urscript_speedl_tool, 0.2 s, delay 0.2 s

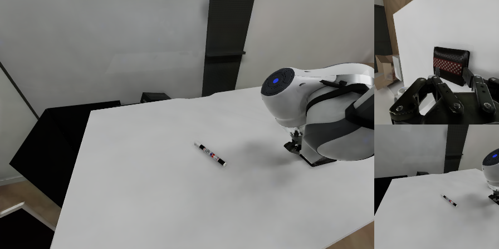R 429 358 356, 70 70 14, -68 71 -18, 50. Camera 427, 1 61 79, 100 -2 0

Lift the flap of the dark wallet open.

speedl(in_tool([-0.003, -0.002, 0.001, 0.03, 0.00, 0.00]), a=5)
rq_move(111)
